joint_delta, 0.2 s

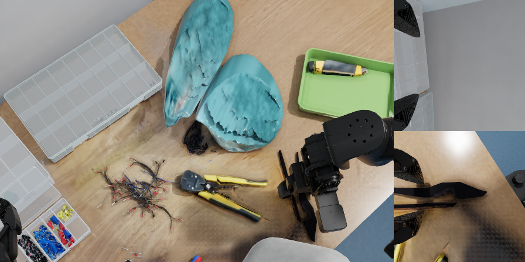R joints 0 -80 40 -121 44 -12 60, 227 -332 10, 0 0 -100, 52 86 0, 48. L joints -2 9 2 -120 9 42 -6, 595 228 231, 96 -14 -26, -14 -99 0, 92. Camera 153 45 1126, 29 -25 -92, -65 -76 0

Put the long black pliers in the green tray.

R500496499495496502501456
